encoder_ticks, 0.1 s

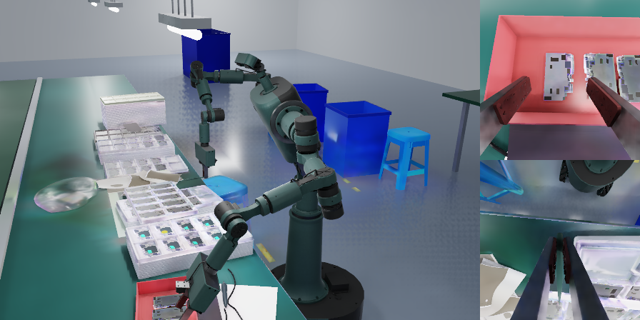R joints 31 86 140 104 81 -51 86, 500 -145 73, 0 0 -100, -28 96 0, 6. L joints -22 6 9 -69 -106 44 19, 640 820 77, 54 1 -84, 3 -100 0, 60. Base. Head 11 62. Camera 637 1837 871, -14 -93 -34, -99 15 0
2400,3025,3646,3230,2974,1464,3023,6,1800,2114,2148,1259,843,2545,2268,60,0,0,2048,2174,2754

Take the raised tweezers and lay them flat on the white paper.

2414,3020,3661,3236,2991,1451,3013,0,1800,2114,2148,1259,843,2545,2268,60,0,0,2048,2174,2753
